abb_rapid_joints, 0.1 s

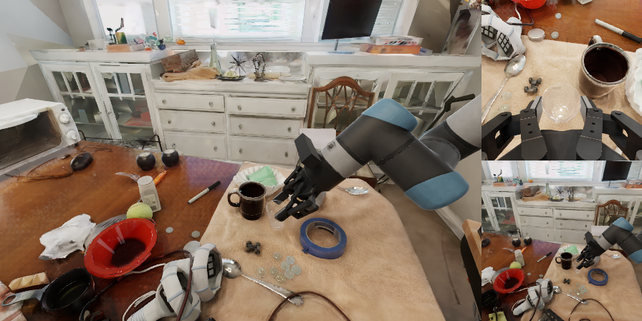R joints -198 -72 135 -182 -64 -39, 556 75 92, 54 28 -79, 46 -89 0, 47. Camera 437 448 451, 45 -73 -52, -85 -52 -1
MoveAbsJ [-197.7,-71.5,134.6,-181.7,-64.4,-38.6], vmax, fine, tool0;
g_MoveTo 46.9;

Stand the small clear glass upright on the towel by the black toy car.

MoveAbsJ [-199.4,-66.6,136.5,-193.1,-59.7,-37.7], vmax, fine, tool0;
g_MoveTo 6.8;
